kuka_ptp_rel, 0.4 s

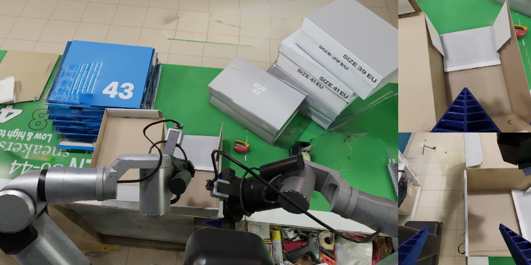R joints 67 -139 -98 -125 -136 43 -123, 279 14 173, -3 74 -67, 100 4 0, 103. L joints 49 144 92 -128 93 73 10, 389 112 182, 57 -7 -82, -12 -99 1, 0. Camera 19 28 1030, 49 3 -87, 10 -100 2

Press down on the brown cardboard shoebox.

L: PTP_REL {A1 -0.10, A2 1.45, A3 -0.16, A4 0.89, A5 0.16, A6 0.31, A7 -1.17}
